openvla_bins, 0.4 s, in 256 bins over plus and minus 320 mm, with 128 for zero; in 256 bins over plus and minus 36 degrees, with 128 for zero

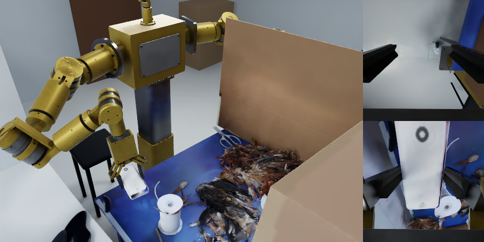R -186 228 1095, 8 79 61, 86 -36 35, 71. L 481 -91 1591, 2 82 58, -74 40 -55, 91. Camera 966, 0 -83 -56

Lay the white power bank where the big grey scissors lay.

128 136 133 128 129 128 147 128 128 128 128 128 128 255
